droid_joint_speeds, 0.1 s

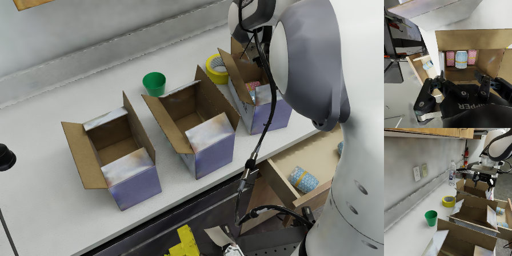R joints 18 10 -27 -125 5 135 75, 553 -86 374, 3 -2 -100, 100 6 3, 88. Camera -76 219 1060, 59 -7 -81, -17 -98 -4

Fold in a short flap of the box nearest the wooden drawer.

[-0.05, 0.30, 0.08, 0.20, 0.11, 0.07, -0.03, 0.00]
